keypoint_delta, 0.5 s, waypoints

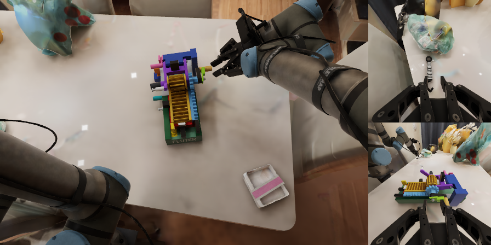R 56 603 518, -81 58 -8, -10 0 100, 40. L -697 708 253, -48 82 30, 53 0 85, 39. Camera 758, -7 88 46, 100 8 0

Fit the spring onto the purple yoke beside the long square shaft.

R500500500499500505500500496 L495502492495499501496500490
